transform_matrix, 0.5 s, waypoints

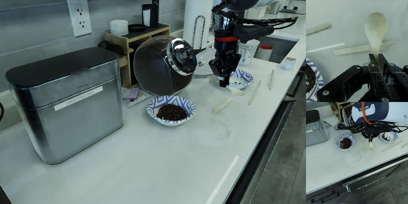R 503 96 90, -17 -2 -99, -17 99 0, 11. Camera 74 581 405, 74 -39 -54, -46 -89 0
matrix: -0.971 -0.170 -0.167 0.503 -0.168 0.985 -0.024 0.096 0.169 0.005 -0.986 0.090; gripper: 0.011

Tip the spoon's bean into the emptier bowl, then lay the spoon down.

matrix: -0.922 -0.281 -0.267 0.431 -0.270 0.960 -0.080 0.160 0.279 -0.001 -0.960 0.043; gripper: 0.000
